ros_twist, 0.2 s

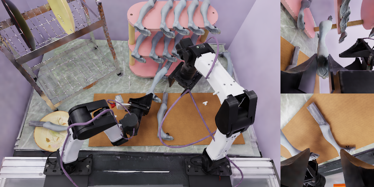R 310 -171 171, 15 0 -99, -64 -76 -10, 60. L 292 -45 128, 97 -25 4, -8 -16 98, 21. Camera -184 19 944, 52 -2 -86, 0 -100 3

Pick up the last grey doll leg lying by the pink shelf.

right_twist: {linear: {x: 0.032, y: -0.103, z: -0.020}, angular: {x: -0.09, y: -0.05, z: 0.08}}
right_gripper: {position: 0.059}
left_twist: {linear: {x: 0.048, y: 0.000, z: 0.016}, angular: {x: 0.01, y: -0.01, z: 0.08}}
left_gripper: {position: 0.000}
